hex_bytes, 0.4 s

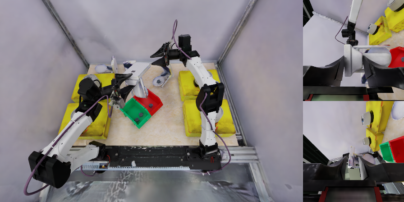R -8 532 572, -99 15 8, 13 97 -20, 40. L -113 504 401, 95 -5 30, 15 93 -33, 55. Camera 857, -3 87 49, 100 3 0

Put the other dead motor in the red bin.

86B9338D352FA8D3C385B5A252857F9663CA5D9D40
